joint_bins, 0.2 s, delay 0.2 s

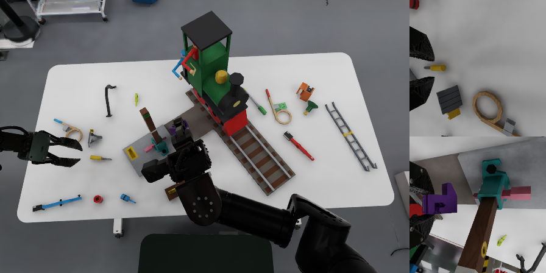R joints -36 -10 74 -91 77 47 56, 524 69 78, 74 15 -66, 56 40 72, 28. L joints -79 72 -110 -70 -159 26 48, 436 400 58, 14 -45 -88, 97 -11 21, 26. Camera 161 -12 856, 39 1 -92, 0 -100 -1

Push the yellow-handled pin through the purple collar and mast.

128 128 128 128 128 128 128 0 130 125 128 131 128 129 126 70
